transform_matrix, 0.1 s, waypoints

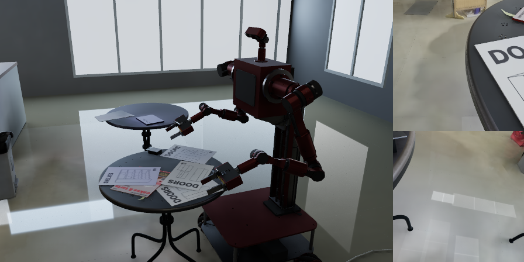R 413 -406 70, 89 -7 -46, 3 -98 21, 92. L 466 384 98, 92 -7 -37, -9 -100 -3, 92. Camera 988 1677 873, -32 -88 -34, -94 34 0
right matrix: 0.463 0.030 0.886 0.413 0.199 -0.977 -0.071 -0.406 0.864 0.209 -0.459 0.070; gripper: 0.092
left matrix: 0.370 -0.089 0.925 0.466 -0.057 -0.996 -0.073 0.384 0.927 -0.026 -0.374 0.098; gripper: 0.092

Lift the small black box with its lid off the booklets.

right matrix: 0.647 -0.271 0.712 0.481 -0.160 -0.962 -0.220 -0.352 0.745 0.029 -0.666 0.080; gripper: 0.086
left matrix: 0.435 -0.336 0.835 0.438 -0.163 -0.942 -0.294 0.274 0.886 -0.009 -0.464 0.091; gripper: 0.087
